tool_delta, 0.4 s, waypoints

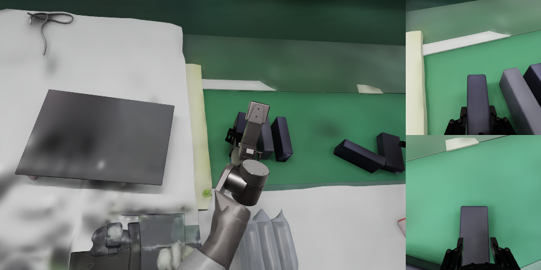R 734 626 385, 15 77 62, 97 0 -24, 42. L 199 652 415, 17 53 83, 98 0 -20, 34. Camera 682, 11 85 51, 99 -13 0

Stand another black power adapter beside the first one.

R500500500500500500501 L497519513516500491466
